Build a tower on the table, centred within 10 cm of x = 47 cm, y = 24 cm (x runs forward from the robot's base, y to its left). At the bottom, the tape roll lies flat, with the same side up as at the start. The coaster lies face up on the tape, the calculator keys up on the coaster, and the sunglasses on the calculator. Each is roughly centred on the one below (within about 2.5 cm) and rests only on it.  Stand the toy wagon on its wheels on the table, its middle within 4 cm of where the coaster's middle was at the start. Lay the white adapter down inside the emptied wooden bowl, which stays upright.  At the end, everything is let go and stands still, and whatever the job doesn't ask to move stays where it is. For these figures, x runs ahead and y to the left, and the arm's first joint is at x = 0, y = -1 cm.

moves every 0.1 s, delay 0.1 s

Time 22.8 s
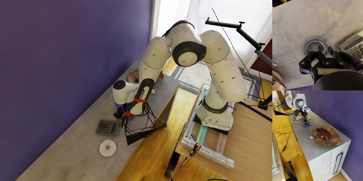C552 R476756398501600500422500437040e547600396

R499484499
R499468499
R493451491
R488435482
R477444462
R467459444
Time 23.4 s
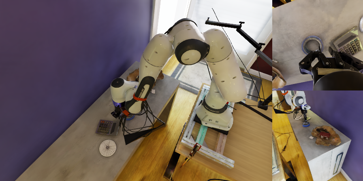C552 R472748396498600499423498436040e548597395

R459478430
R453493423501501497500
R450502426501501497500
R448507431502501497500
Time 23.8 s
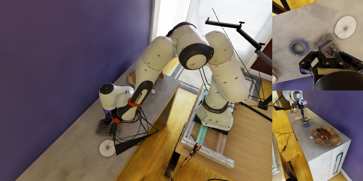C552 R461741379498600499424497435040e549597389

R454507445502502498500
R460504456502502498500
R474499475502502498500
R485494488502501498500
